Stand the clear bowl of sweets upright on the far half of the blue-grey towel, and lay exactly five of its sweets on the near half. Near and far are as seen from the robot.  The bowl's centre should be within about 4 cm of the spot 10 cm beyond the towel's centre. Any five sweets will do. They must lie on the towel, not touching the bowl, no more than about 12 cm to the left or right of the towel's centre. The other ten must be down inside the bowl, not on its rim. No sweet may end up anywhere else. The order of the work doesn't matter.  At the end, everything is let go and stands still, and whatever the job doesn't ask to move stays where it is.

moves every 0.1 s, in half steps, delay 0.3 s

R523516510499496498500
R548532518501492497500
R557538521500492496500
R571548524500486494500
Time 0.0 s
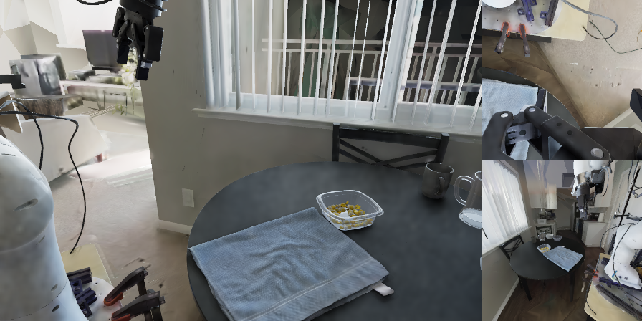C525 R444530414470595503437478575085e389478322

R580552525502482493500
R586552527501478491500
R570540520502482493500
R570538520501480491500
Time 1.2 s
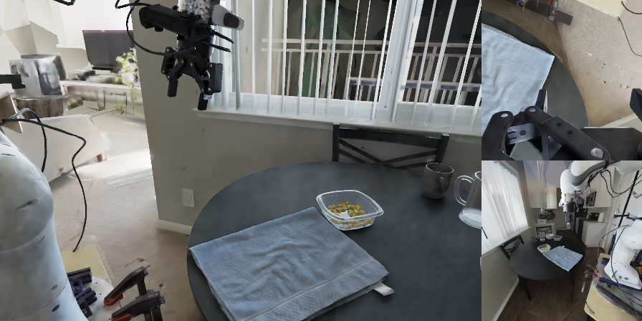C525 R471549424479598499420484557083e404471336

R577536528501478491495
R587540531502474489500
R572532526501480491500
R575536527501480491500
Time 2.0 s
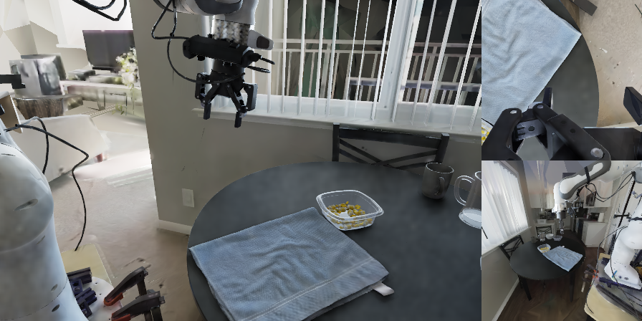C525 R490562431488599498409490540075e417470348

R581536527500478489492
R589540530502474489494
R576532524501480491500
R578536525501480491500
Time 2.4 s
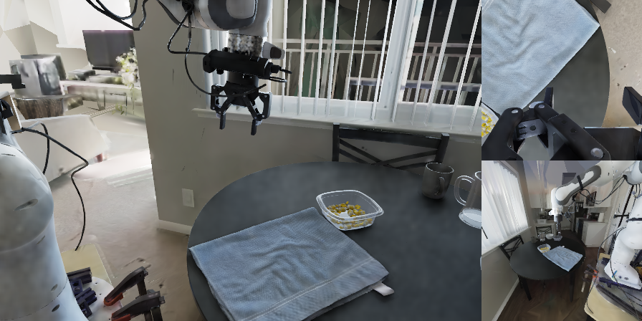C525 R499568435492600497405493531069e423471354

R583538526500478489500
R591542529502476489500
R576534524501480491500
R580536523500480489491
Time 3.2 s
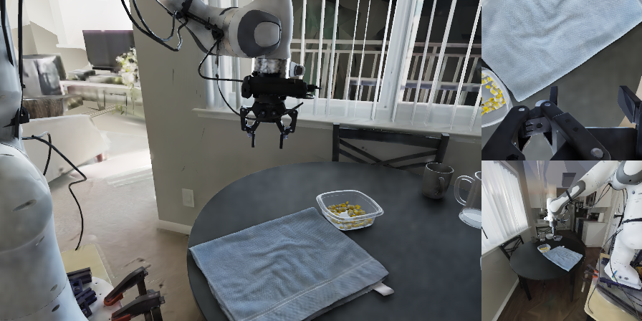C525 R517580442500600498401500512064e436475365

R584540528502478489500
R593542530501474487500
R578536524500480489500
R580538525500480489500
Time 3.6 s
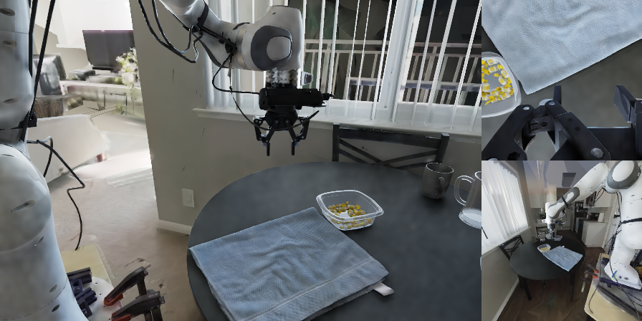C525 R528587446505600499400505501055e443479371

R584540528500478489500
R591544529502476489500
R576536524503480490500
R578542525502478489500
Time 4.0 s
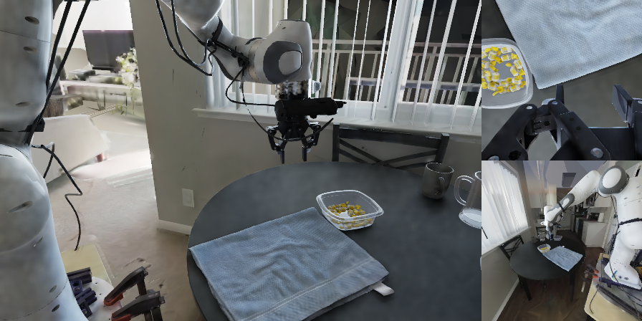C525 R538594450509600501401509491053e449484376

R579546527502476489500
R582552530502476489500
R568540525501482491500
R561540524501484491500
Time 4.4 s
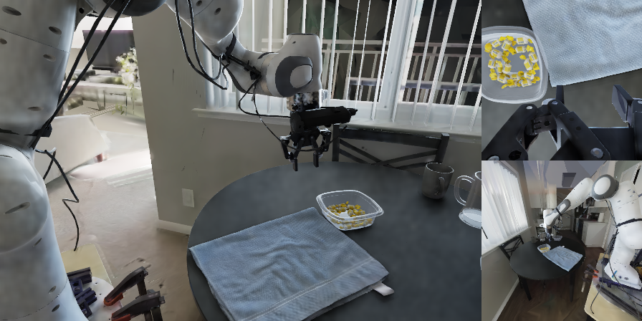C525 R547600453513599503403513481053e456489380

R554536522502486493500
R551534521502486493500
R546530519502488493500
R538520515502490495500
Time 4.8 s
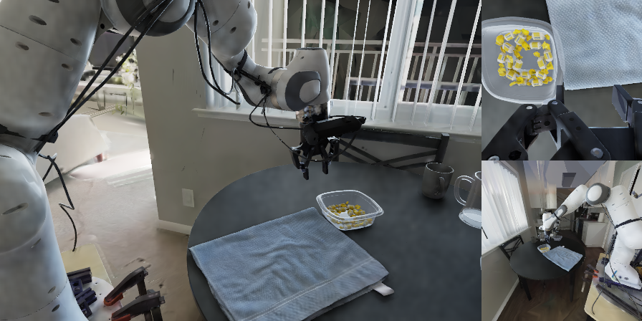C525 R555608456516599504405517473053e461495383

R531518514502494495500
R526514511503496497500
R523514510
R521514509
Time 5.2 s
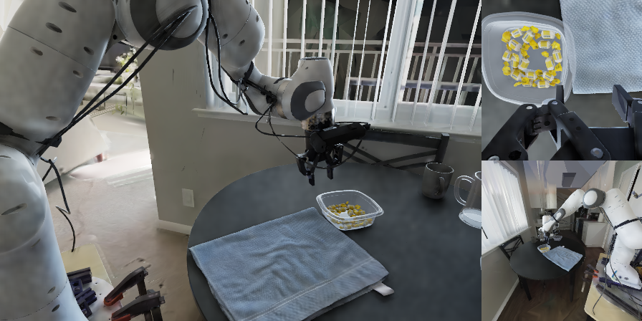C525 R560613458518598505407519469053e465500386

R521514509
R521514509
R521512509
R518506508
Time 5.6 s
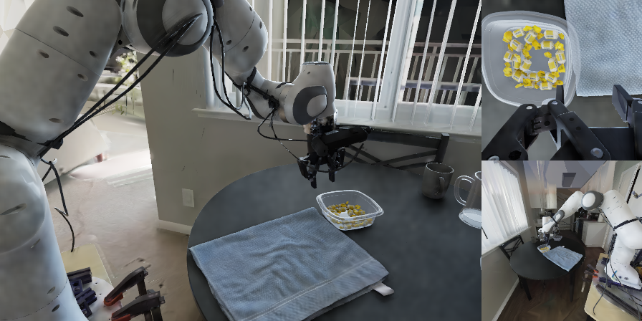C525 R561615458518598505407519469053e466502386

R516502507
R513498506
R511496506
R510496505
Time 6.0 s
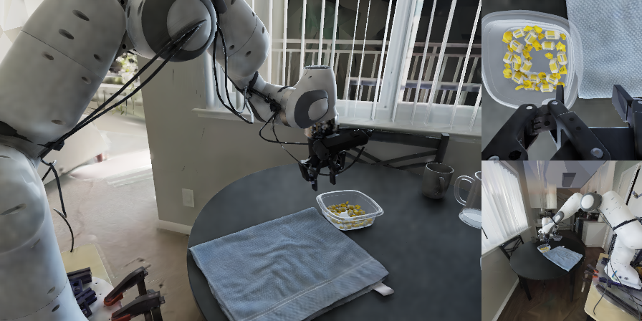C525 R562618459518598505407519469053e467504387

R510498503
R507500502
hold
hold
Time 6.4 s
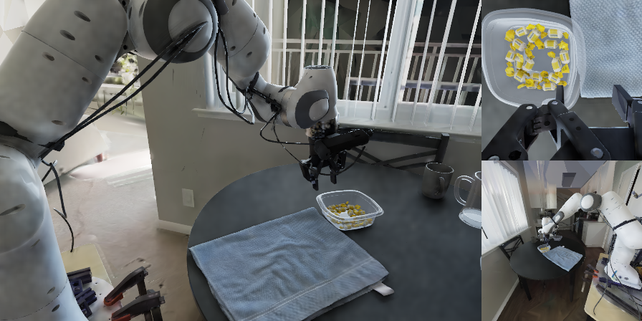C525 R563617459519598506407520469053e468504387

hold
hold
hold
hold
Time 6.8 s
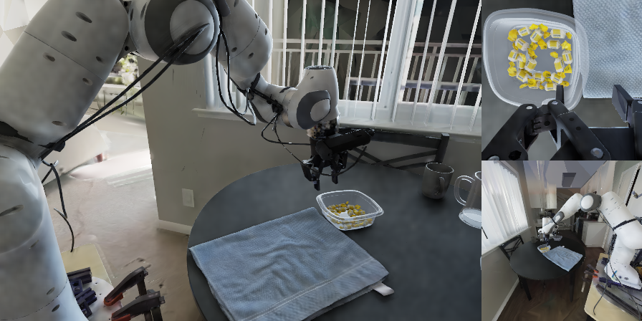C525 R564617459519598507407520468053e469505387

hold
R501526504498506501500
R505554509498512501500
R509578512500516500500
R512584515499518498500
R514576514499516498500
R513548510497512497500
R514534508497508497500
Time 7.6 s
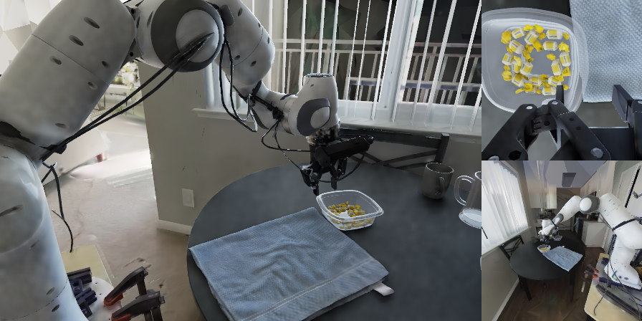C525 R564624460518598506406519471053e470508388

R515526505498506494500
R515524505498506494500
R511524502497506497500
R509520501497506497500
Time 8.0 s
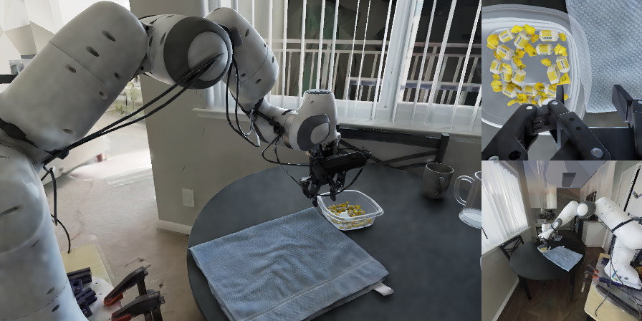C525 R565633461518598506405519475053e473515391

R510518503497506497500
R509518501497504497500
R509518501497504497500
R509516501497504497500
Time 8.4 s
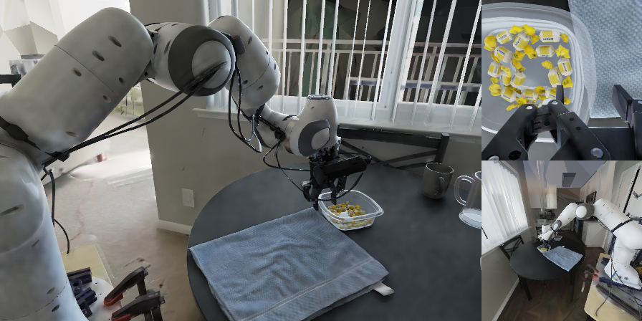C525 R566637462518598506405519475053e474518391

R506510500497504497500
R506506500499504496500
R506502500499504496500
R504500499497504497500
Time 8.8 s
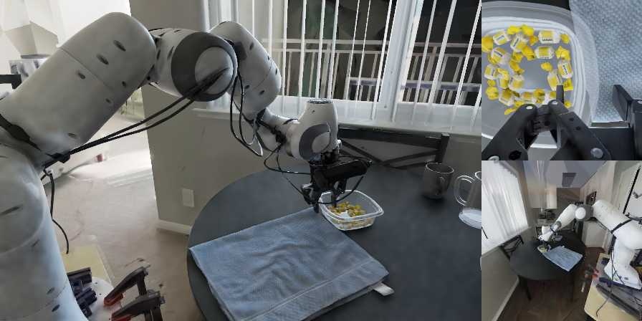C525 R566639462518598506405519476053e475520392

R503498497497504497460
R503498497497504497460
R501500497497504497460
R500500500497504499460
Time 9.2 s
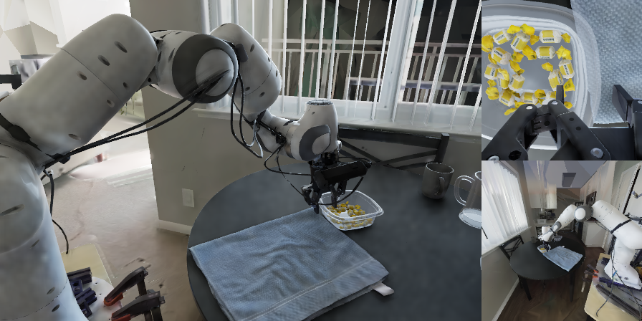C525 R567640462518598506405519476052e475521392

R500500500499502498469
R500500500500500500479
R501500497500500500482
R501500497500500500482
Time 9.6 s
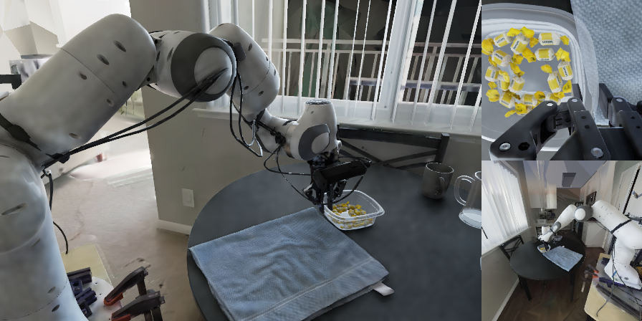C525 R567640462519598504405520477019e474521393

R501500497500500500482
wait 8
R497478497
R496458495
R475432475
R453408452
R429420429
R414438415
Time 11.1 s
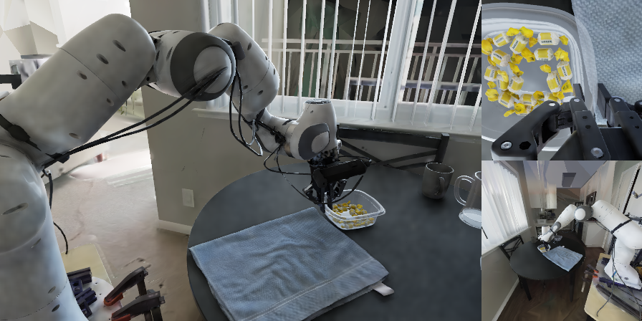C525 R568639462520598504405521477017e474519393

R406460408
R403474405
R403480405
R404480408
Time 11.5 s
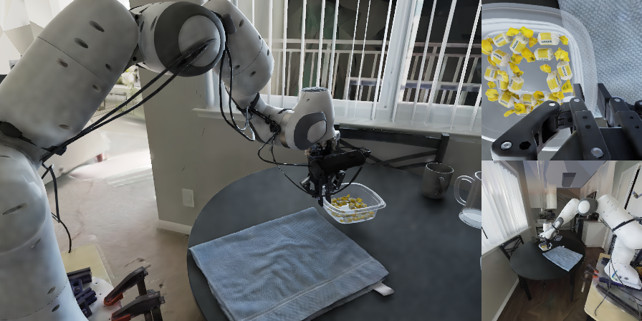C525 R563630456521598504405521478017e470509389

R405478410
R406476412
R409476415
R414484417
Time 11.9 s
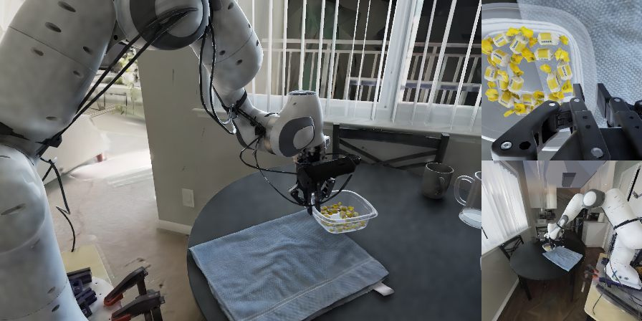C525 R552630444520598504405520478017e465499384

R422490425
R432494434
R450490453
R461496466
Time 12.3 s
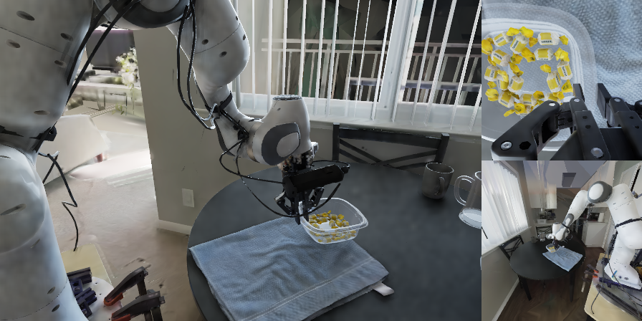C525 R542631433519598504405520477017e460492380

R471500475
R477506479
R480506482
R485506484
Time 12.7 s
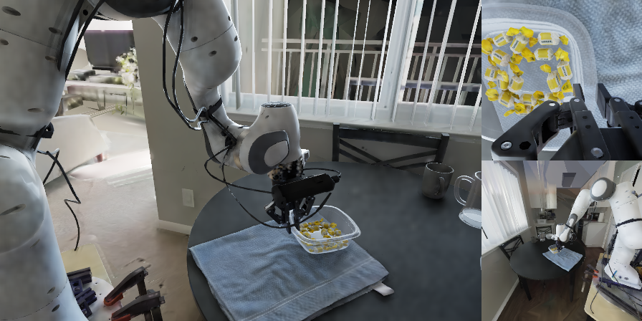C525 R535633427519598504405519477017e458489378

R489506489
R493510492
R495512493
R496512495
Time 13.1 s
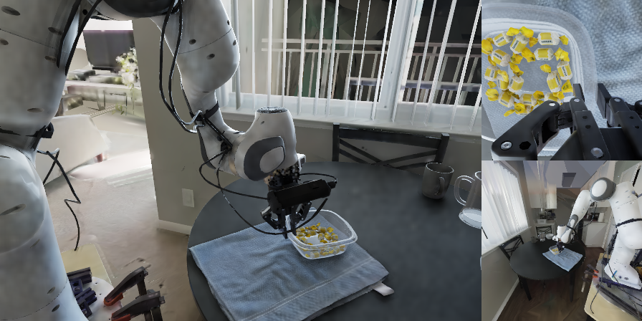C525 R533635425519598504405519477017e458489377

R497508497
R497502499
hold
R497500497
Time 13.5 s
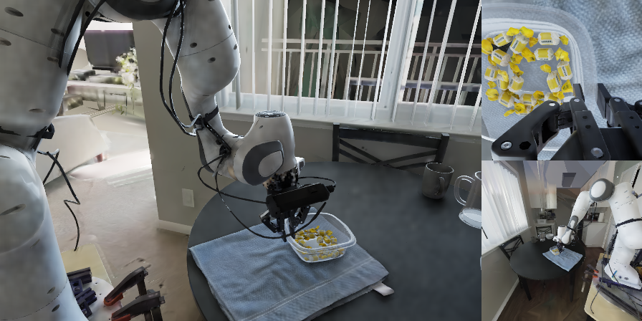C525 R533637424519598504405520477017e458490378

R497500497
R497500497
R497498497
hold
hold
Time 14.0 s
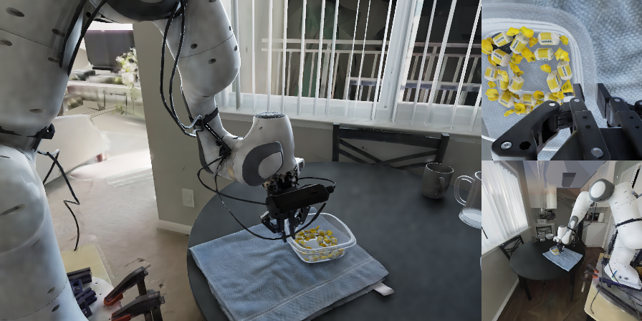C525 R533638424520598504405520477017e459490378

hold
hold
hold
hold
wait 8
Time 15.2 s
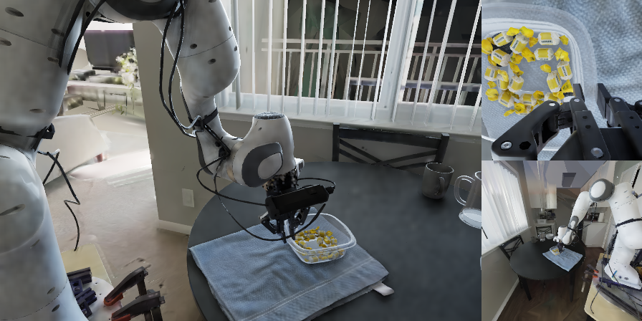C525 R532638424520598504405520477017e459490378

hold
R501498504500500500524
R501498502500500500524
R501500502500500500523
R501500502500500500515
R498502501500500500506
hold
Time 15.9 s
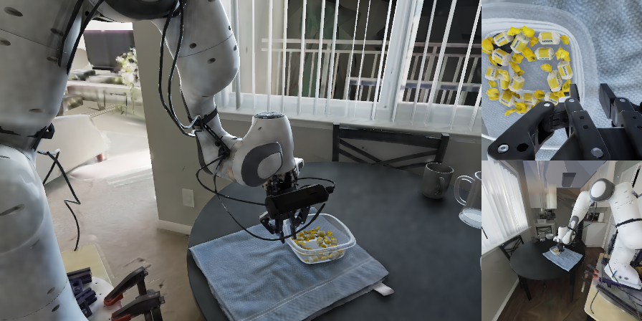C525 R532637424520598504405520477030e458490378

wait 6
R496472500
R491444499
R488426496496484501495
R484418493493470505495
R497424493491456505500
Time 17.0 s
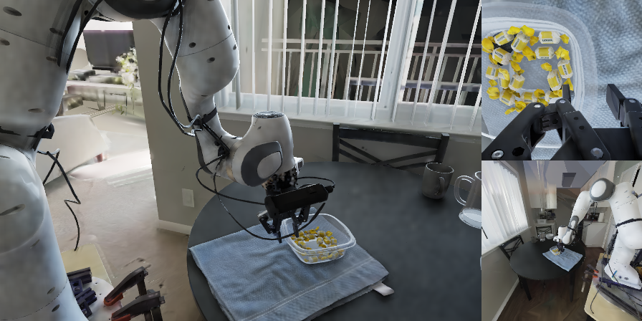C525 R532636424520598505405521477041e458489377

R514434492491450505500
R533456496491448504500
R548476503491446505500
R557492510491446505500
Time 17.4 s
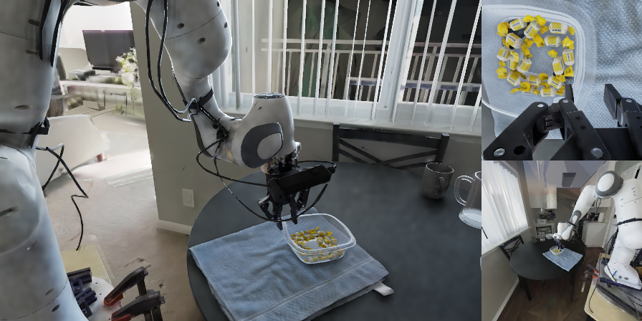C525 R531626425519598505409519464036e453484372

R564502516490446508500
R570512520492446507500
R574518525492446507500
R574520525492446507500
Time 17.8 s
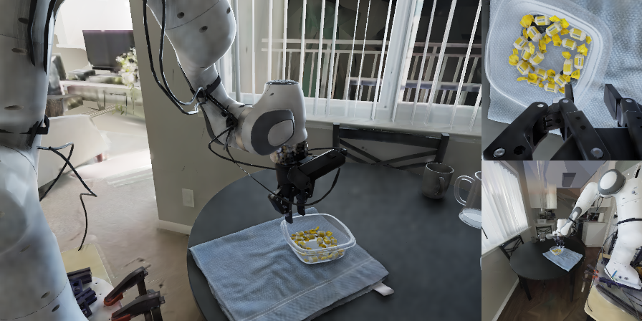C525 R537620423517599504421516441036e454483368

R574520525492446507500
R558520523494460507500
R553518520494464507500
R548518520496466506500
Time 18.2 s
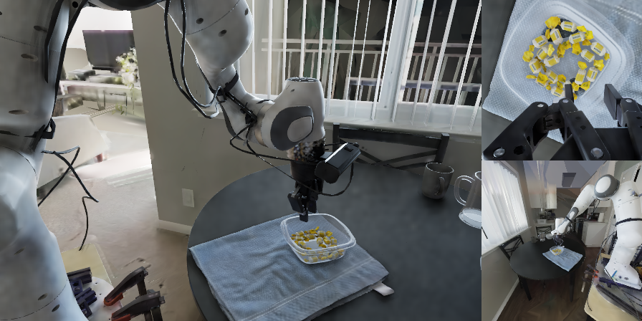C525 R544620425514599503437512424036e459486368

R546516519496466506500
R539516517498472505500
R536516514498478505500
R531516514498482505500
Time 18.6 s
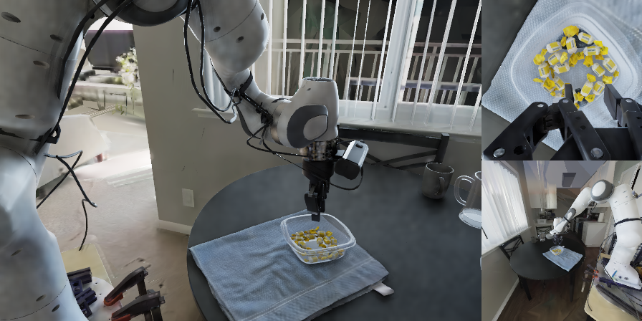C525 R552620426512599502454507412036e464490369

R529516514498484505500
R529514514500484504500
R529516514500484504500
R526516511500486504500
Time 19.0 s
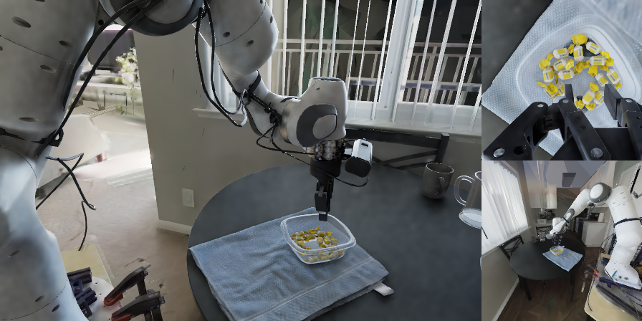C525 R556621427511599501462505408036e467493369

R520516512500490504500
R513514512500492504500
R509514512500494504500
R508514510501494504500
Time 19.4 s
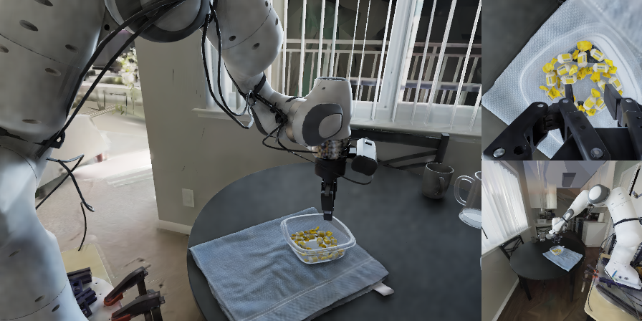C525 R559621427510599501467504406036e469494369

R507514508501494504500
R507512508
R505510507
R502504506
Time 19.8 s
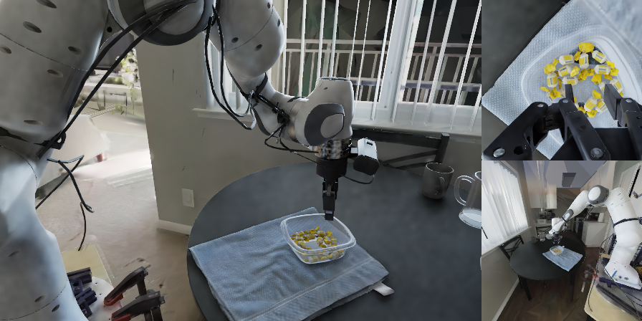C525 R559621428510600501469504405036e470495370

hold
hold
R496496500
R496498500
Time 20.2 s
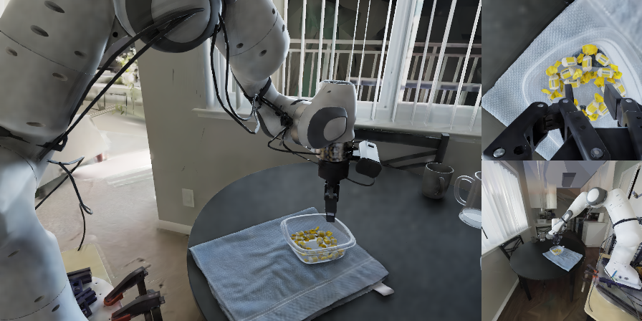C525 R560623429509600501470504405036e472497370

R496498500
R497498497
R497498497
R497498497
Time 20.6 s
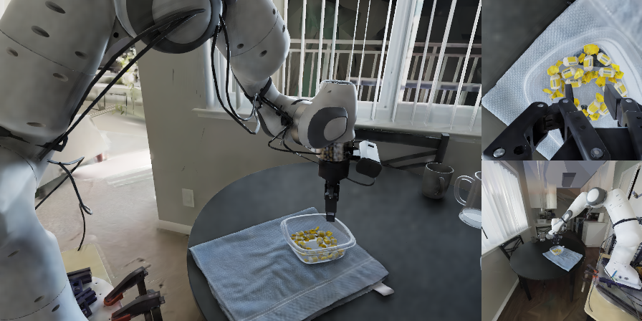C525 R560623429509600502470504405036e472497370

R497498497
R497498497
R497498497
R497498497
R497498497
R497498497
R497498497
R497498497
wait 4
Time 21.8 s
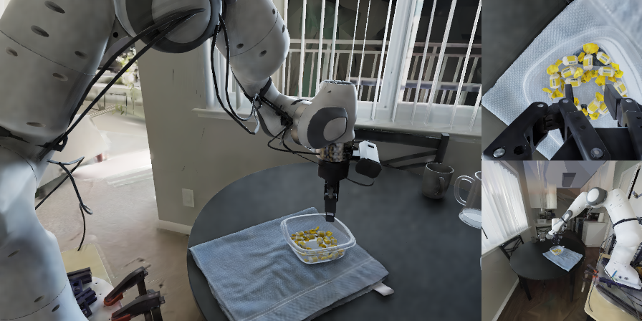C525 R560623429508600502470504405036e472497370

hold
hold
R501530502499502503500
R501558502498502507500
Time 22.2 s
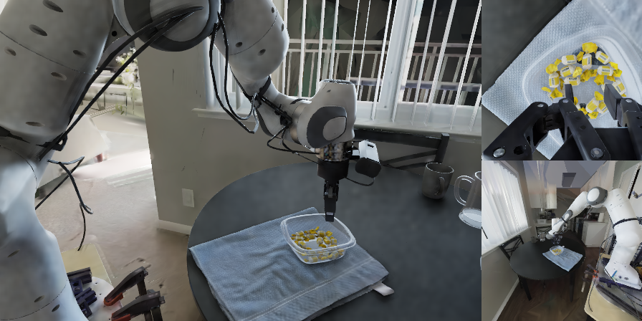C525 R560622429508600502470504405036e471497370

R501570502497502508500
R506582504497502510500
R514578508498502507500
R519570510498504507500
R521560511
R523550510
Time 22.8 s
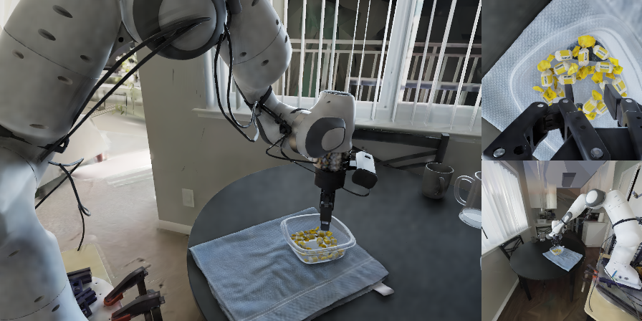C525 R557629428505600500470502405036e473499370

R521542511499502503500
R521530511
R521522511
R519518510
